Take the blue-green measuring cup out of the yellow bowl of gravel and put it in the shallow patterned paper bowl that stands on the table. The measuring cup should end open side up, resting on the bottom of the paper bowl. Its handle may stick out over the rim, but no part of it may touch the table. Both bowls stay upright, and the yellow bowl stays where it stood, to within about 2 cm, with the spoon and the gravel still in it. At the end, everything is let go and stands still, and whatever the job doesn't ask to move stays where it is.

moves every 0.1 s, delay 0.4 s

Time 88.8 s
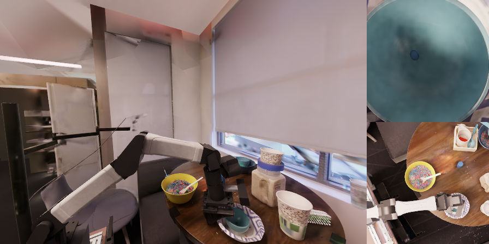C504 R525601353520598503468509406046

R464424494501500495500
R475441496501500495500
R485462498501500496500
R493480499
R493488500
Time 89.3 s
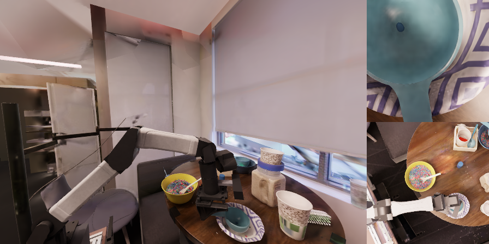C504 R516589351518598501468507406046

R494487500
R495486500
R496485500
R498485500
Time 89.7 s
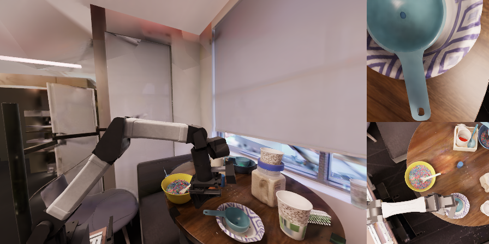C504 R514583351520598501468508406046

R499488501
R500493501
hold
R500503500
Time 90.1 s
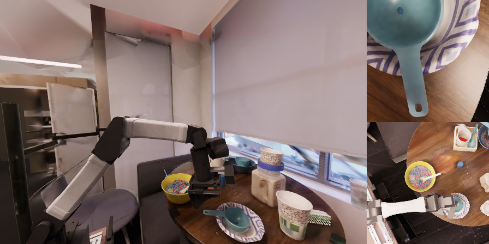C504 R512581350520598501468508406046

R501503500
R501503500
R501503500
R501503500
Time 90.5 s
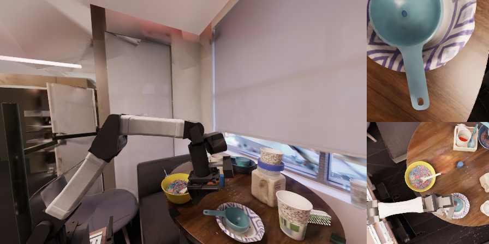C504 R512579350521598502468508406046

R501503500
R501503500
R501503500
R501503500
R501502500
R501502500
R501502500
R501502500
R501502500
R501502500
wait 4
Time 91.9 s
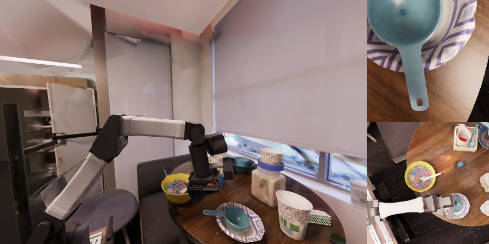C504 R512580350521598501468508406046

done
